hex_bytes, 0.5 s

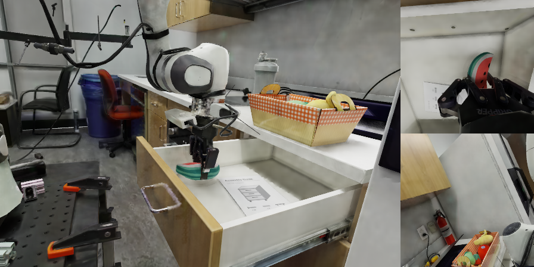R 16 297 626, -5 100 -4, -41 2 91, 50. Camera 177, 2 28 96, 100 -6 0

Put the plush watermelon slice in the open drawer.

80A7F7889800800800D2A
